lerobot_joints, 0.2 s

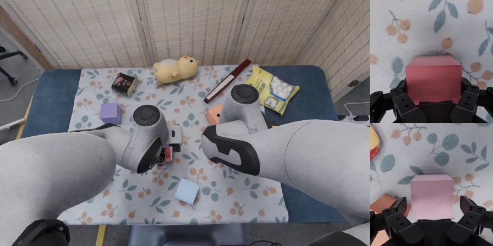R joints 2 14 7 -138 -4 151 81, 488 -166 80, 0 0 -100, -92 39 0, 85. L joints -12 17 -7 -141 5 158 19, 450 83 49, 0 0 -100, -100 -3 0, 71. Camera 208 -21 863, 41 1 -91, -1 -100 -2
{"right_j1.pos": 1.9, "right_j2.pos": 13.7, "right_j3.pos": 7.4, "right_j4.pos": -138.4, "right_j5.pos": -4.0, "right_j6.pos": 151.4, "right_j7.pos": 80.8, "right_grip.pos": 100, "left_j1.pos": -12.5, "left_j2.pos": 16.7, "left_j3.pos": -7.1, "left_j4.pos": -141.1, "left_j5.pos": 5.4, "left_j6.pos": 157.5, "left_j7.pos": 19.0, "left_grip.pos": 83}

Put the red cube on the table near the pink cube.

{"right_j1.pos": 2.3, "right_j2.pos": 17.7, "right_j3.pos": 6.7, "right_j4.pos": -137.9, "right_j5.pos": -5.2, "right_j6.pos": 155.2, "right_j7.pos": 81.6, "right_grip.pos": 100, "left_j1.pos": -12.1, "left_j2.pos": 14.9, "left_j3.pos": -7.5, "left_j4.pos": -141.2, "left_j5.pos": 4.7, "left_j6.pos": 155.8, "left_j7.pos": 19.7, "left_grip.pos": 100}
